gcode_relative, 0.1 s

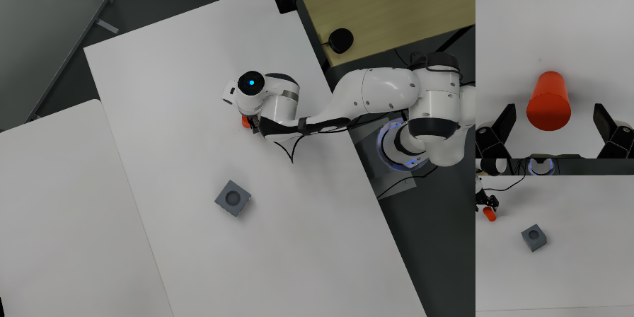R 531 -260 69, 0 0 -100, 2 -100 0, 86. Camera 687 84 1504, -5 -15 -99, -94 33 0

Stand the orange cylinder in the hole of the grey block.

G91 G1 X0.1 Y-0.1 Z-3.4
